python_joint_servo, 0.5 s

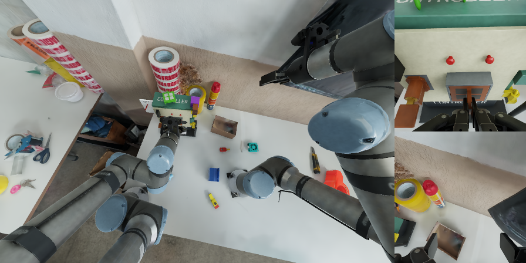R joints -71 -53 -111 -78 81 15, 374 -363 425, 49 0 -87, 1 -100 1, 87. L joints -117 -77 -150 1 100 -10, 347 34 177, 70 -16 -70, -22 -97 0, 7. Camera 69 6 762, 37 -13 -92, -15 -99 7
right.servo_j([-1.243, -0.929, -1.936, -1.359, 1.414, 0.268])
right.gripper.move(0.087)
left.servo_j([-2.036, -1.341, -2.611, 0.020, 1.737, -0.175])
left.gripper.move(0.007)

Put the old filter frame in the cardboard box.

left.servo_j([-2.059, -1.274, -2.651, -0.013, 1.752, -0.190])
left.gripper.move(0.000)
